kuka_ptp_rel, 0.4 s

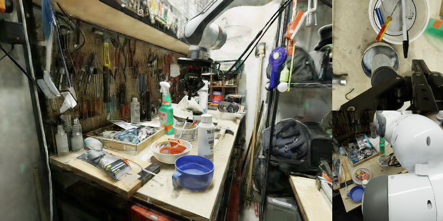R joints -22 13 -7 -104 11 123 49, 580 -279 188, 12 9 -99, 99 9 13, 3. Camera 310 480 276, 46 -87 -19, -88 -47 -1

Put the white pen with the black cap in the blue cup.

PTP_REL {A1 0.43, A2 6.07, A3 0.63, A4 -1.91, A5 1.00, A6 7.22, A7 -0.18}
GRIP(31.0)
